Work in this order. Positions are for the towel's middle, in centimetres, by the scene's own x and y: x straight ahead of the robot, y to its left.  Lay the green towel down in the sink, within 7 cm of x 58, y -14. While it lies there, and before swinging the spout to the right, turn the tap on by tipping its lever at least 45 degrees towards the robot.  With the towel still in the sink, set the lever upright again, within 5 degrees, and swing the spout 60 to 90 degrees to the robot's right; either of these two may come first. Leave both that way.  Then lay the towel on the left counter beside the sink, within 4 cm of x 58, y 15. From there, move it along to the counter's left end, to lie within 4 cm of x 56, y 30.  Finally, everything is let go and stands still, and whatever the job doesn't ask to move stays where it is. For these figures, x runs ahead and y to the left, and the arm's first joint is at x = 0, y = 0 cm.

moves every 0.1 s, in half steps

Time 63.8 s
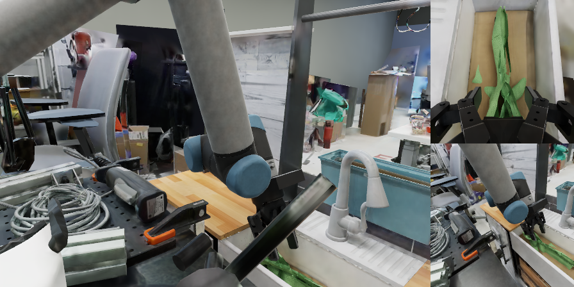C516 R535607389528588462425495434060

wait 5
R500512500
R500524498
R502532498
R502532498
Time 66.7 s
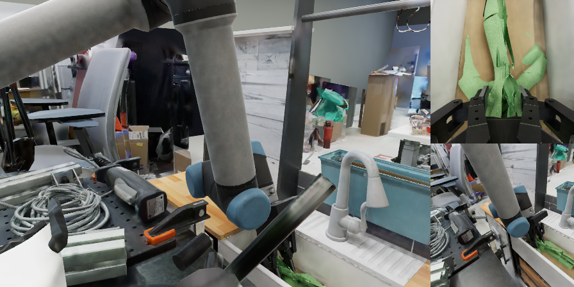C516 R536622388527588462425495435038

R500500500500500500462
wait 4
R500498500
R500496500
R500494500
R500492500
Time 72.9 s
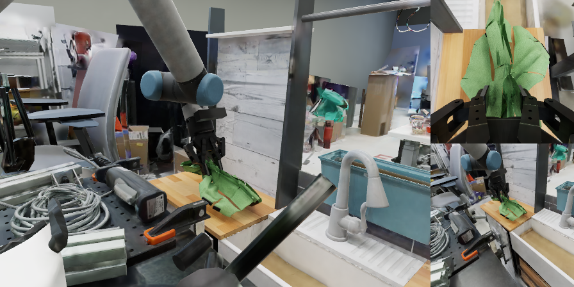C516 R495583447527589464421499439036

R500518500
R502516500
R502514500
R502514500
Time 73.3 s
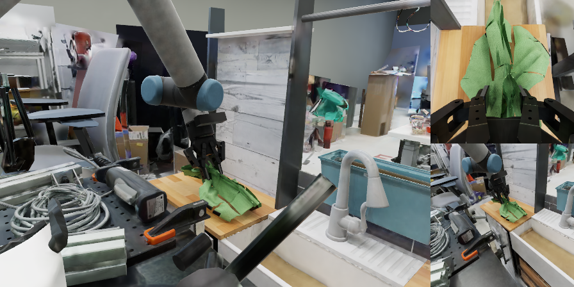C516 R495586447527589464421499439036

R502514500
R502516500
R502516500
R502516500
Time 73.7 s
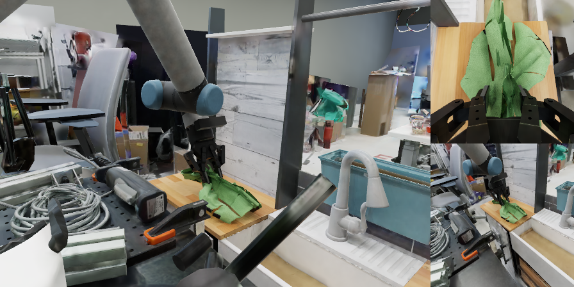C516 R495589447527589464421499439036

R502514500
R502514500
R502514500
R502510500500502500540
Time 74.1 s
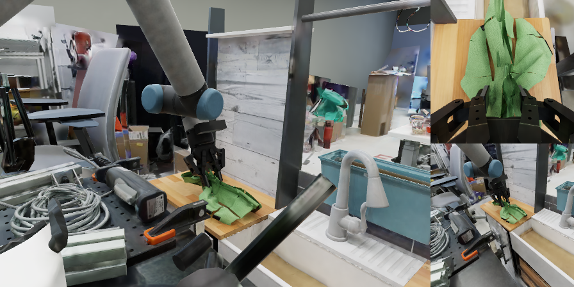C516 R495592447527589464421499439036

R502504500500502500540
R502500500500500500540
R502500500500500500540
R500500498500500500529
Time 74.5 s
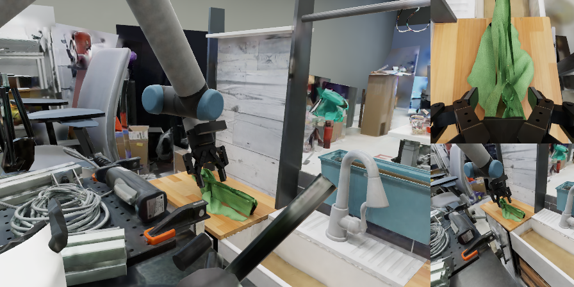C516 R495592447527589464421499439068

R500500498500500500517
R500500498500500500505
hold
hold
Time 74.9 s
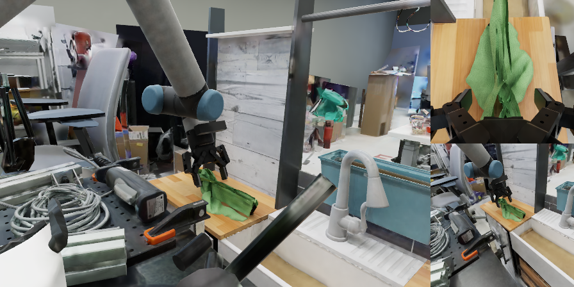C516 R495592447527589464421499439085

hold
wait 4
R500496500
R500494500
R500492500
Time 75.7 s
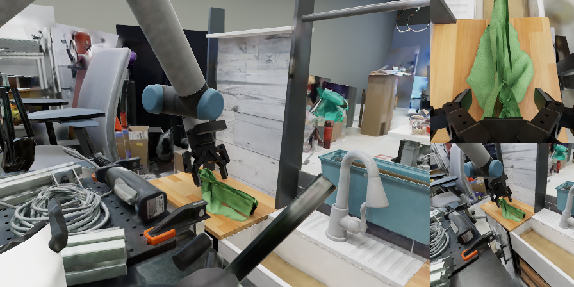C516 R495592447527589464421499439085

R500490500
R500480500
R500470500
R500474500
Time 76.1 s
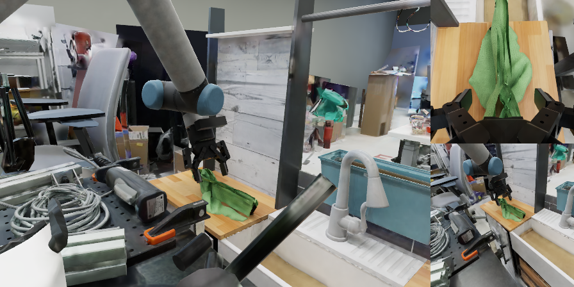C516 R495589447527589464421499439085

R500474498
R498472498
R498476498
R498488500
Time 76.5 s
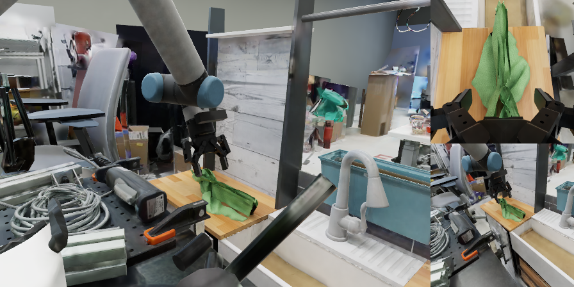C516 R496584447527589464420499439085

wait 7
R500510502500502500500
R502522504502504500500
R502530504502504502495
R502532504502504502495
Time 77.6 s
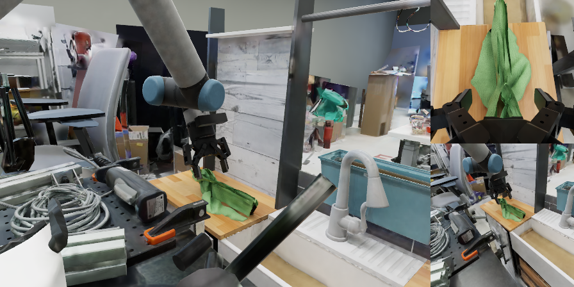C516 R496587447526590464419500441082

R504532504502506502493
R504532504502506500500
R504526502
R504524502502502502500
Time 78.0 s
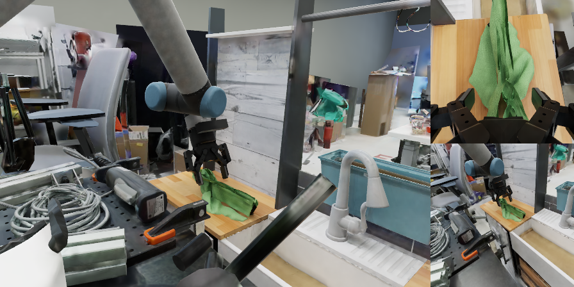C516 R496591448525590464418500443078

R504524502502504502500
R504526502
R502518500
R502512500500500500460
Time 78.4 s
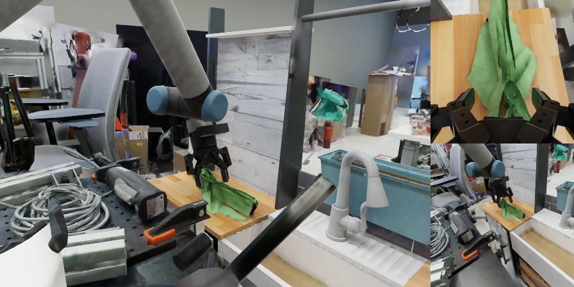C516 R496594448524591465417500444078

R502506500500500500460
R502506500500500500460
R502506500500502500460
R502506500500500500460
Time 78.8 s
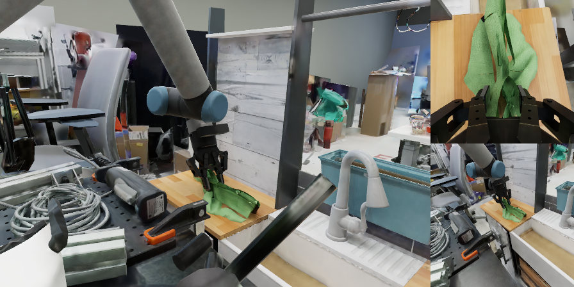C516 R496594449524591465417500445035

R502504500500500502464
R500504498500500502466
R500504498500502500466
R500502498500500500466
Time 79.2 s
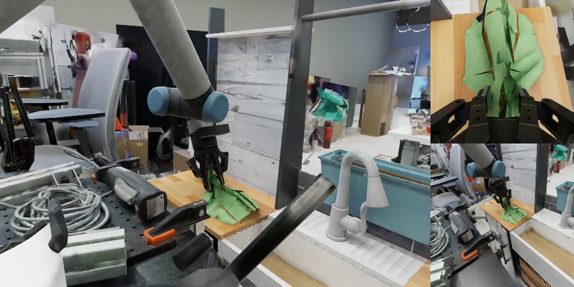C516 R497594449523591465417500445034

hold
hold
hold
hold
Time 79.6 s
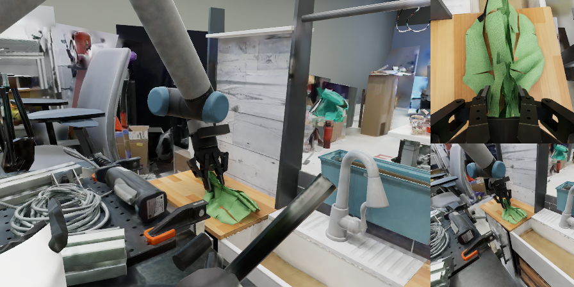C516 R497595449523591465417500444034

R498498500
R498496500
R498494500
R500492500
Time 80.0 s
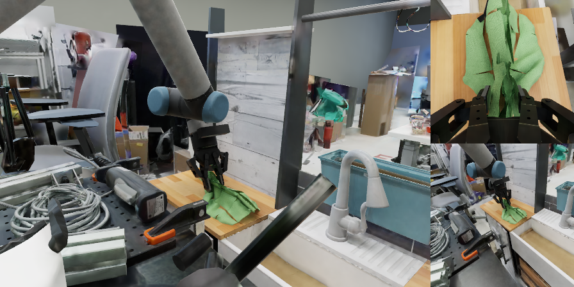C516 R496594448523591465417499445033

R500490502
R500488502
R502478502
R502470502
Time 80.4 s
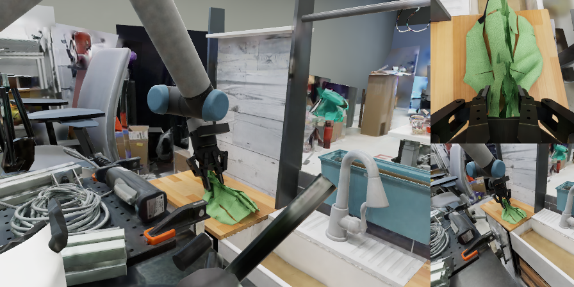C516 R496593448523591464417499445033

R502464504
R502464504
R502474504
R502484504
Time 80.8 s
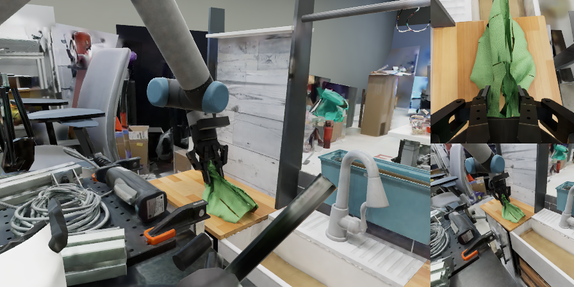C516 R496589448523591464417499445033

R502492504
R502492504
R502494502
R502496502
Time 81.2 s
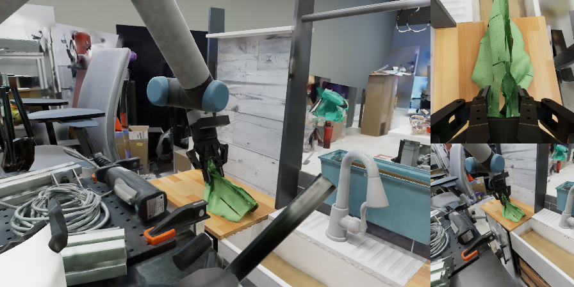C516 R496588448523591465417499445033

hold
hold
hold
hold
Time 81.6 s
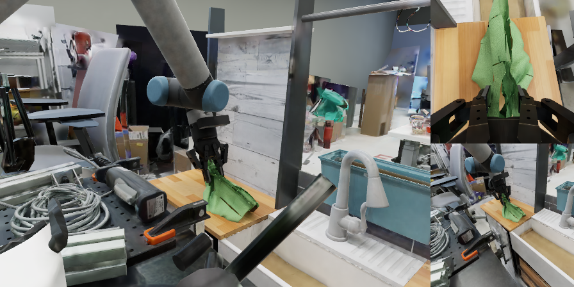C516 R496588448523591465417499445033

hold
hold
hold
hold
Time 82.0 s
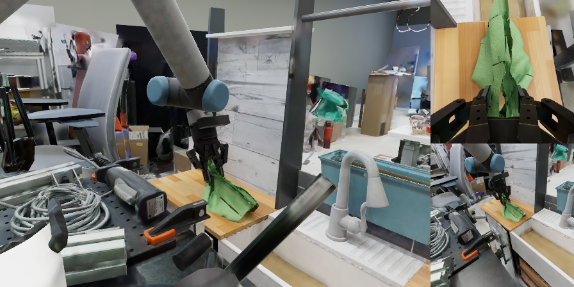C516 R496588448523591465417499445033

R474500534
R407502604500494500490
R341504662500490500490
R343508644500490500490
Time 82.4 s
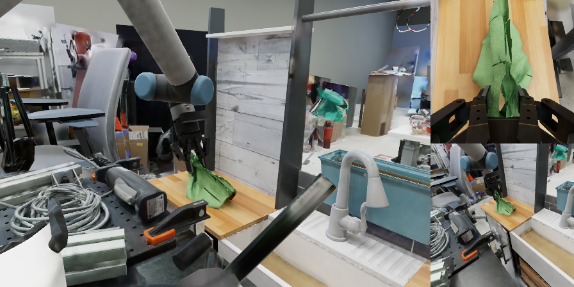C516 R479587468525591466419500441033

R409508572
R473510514
R498508494
R498508494
R498508494
R498508496
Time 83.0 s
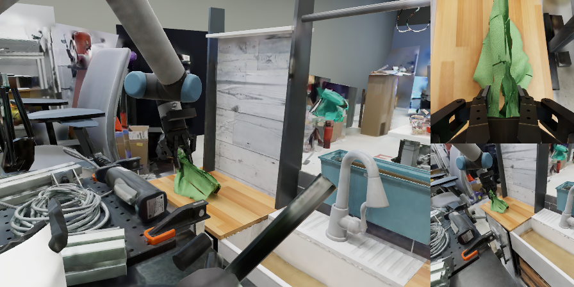C516 R471587474525591467420500440033

R498506496
R498506496
R500504498
hold
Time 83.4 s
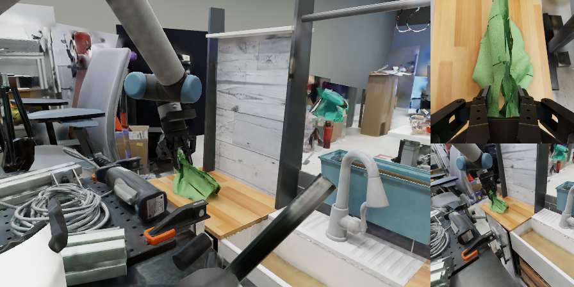C516 R471588473525591466420500440033

hold
hold
hold
R500506500
R500510500
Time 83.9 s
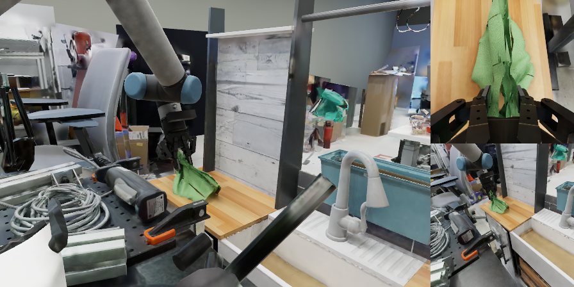C516 R471589473525591466420500440033

R500514500
R500512500
R500514500
R502514502
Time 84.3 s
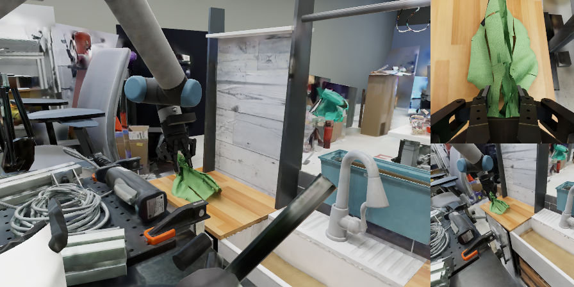C516 R471591473525591466420500440033

R502510502500500500540
R502504502500500500540
R500500500500500500540
R500500500500500500540
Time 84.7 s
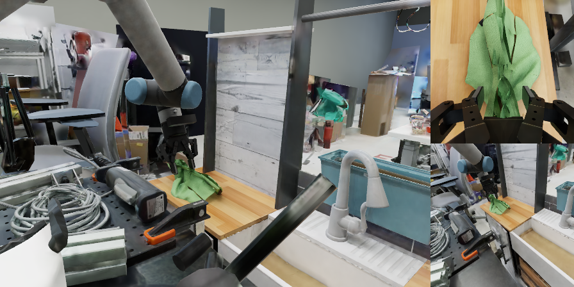C516 R471592473525591466420500440059

R500500500500500500532
R500500500500500500520
R500500500500500500508
hold
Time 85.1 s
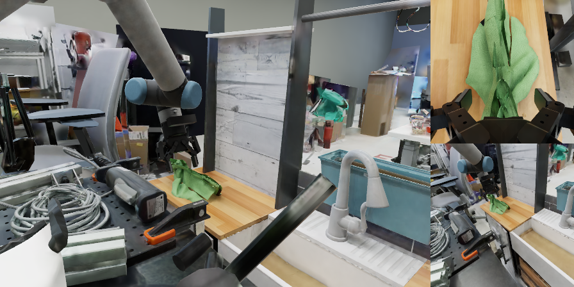C516 R471592473525591466420500440085

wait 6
R500496500
R500496500
R500492500
R500488502
R500476502
R502466502
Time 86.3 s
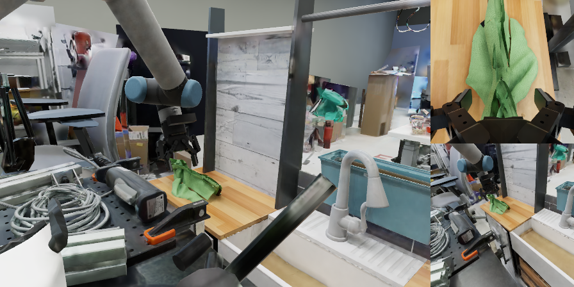C516 R471591473525591466420499440085

R502468502
R500470502
R500468500
R500470500
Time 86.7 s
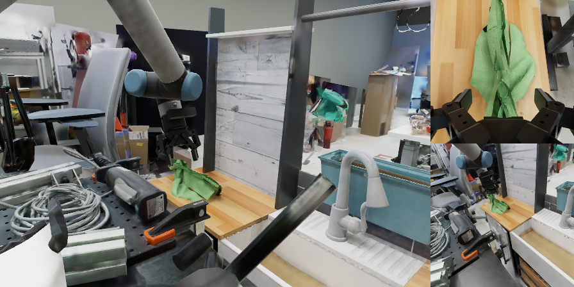C516 R471586473525591466420499440085

R500480500
R498490502
R498492502
R500492502
R500492502
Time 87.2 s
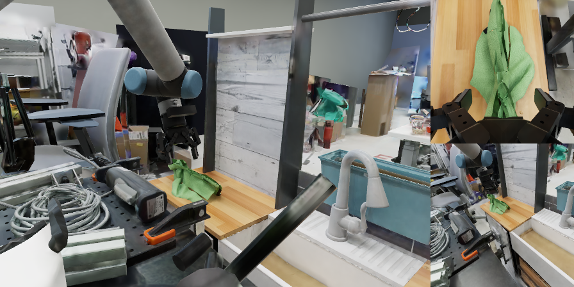C516 R471585473525591466420499440085

R500492502
R500494502
hold
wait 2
R498482496504500502500
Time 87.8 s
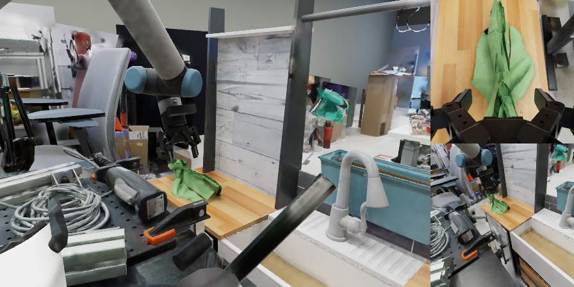C516 R471584473525591466420500440085

R493436484513498509500
R488384465525496514500
R481354451533494516500
R479364449533494514500
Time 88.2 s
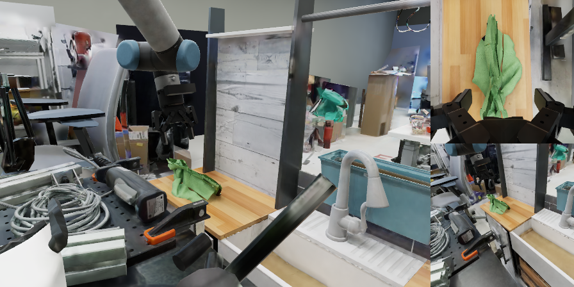C516 R468564467518597481421502438085

R482404463525494510500
R493456482514498505500
R500490494
R502502498
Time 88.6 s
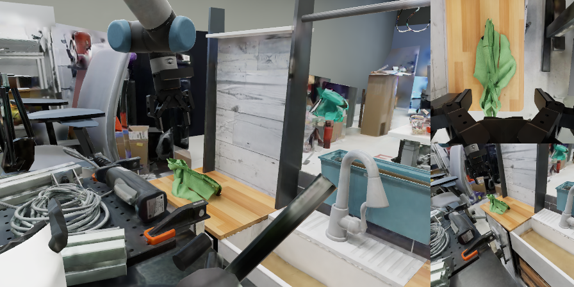C516 R467555463515598490422505437085

hold
hold
hold
hold
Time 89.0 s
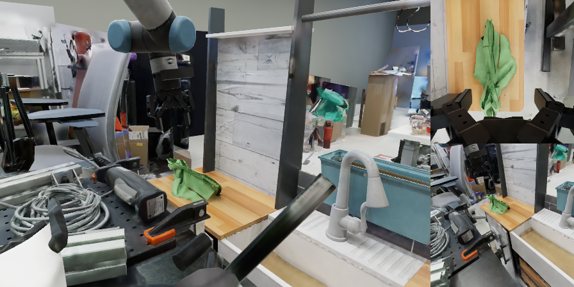C516 R467555463515598490422505437085

hold
hold
hold
hold
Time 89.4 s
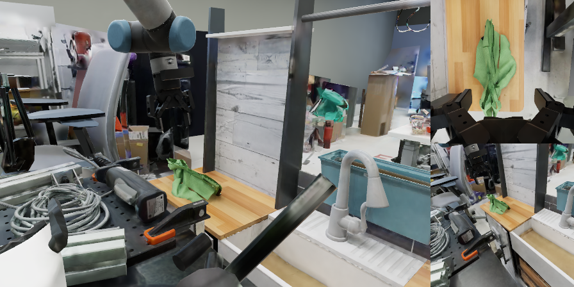C516 R467555463515598490422505438085

hold
hold
hold
hold
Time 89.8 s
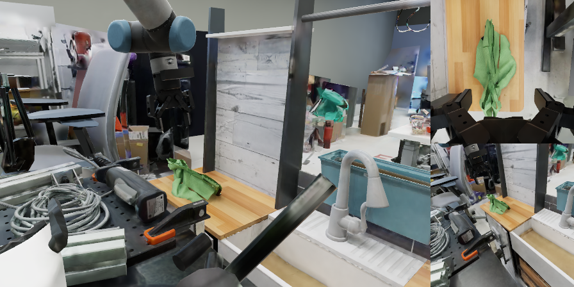C516 R467555463515598490422505438085

done
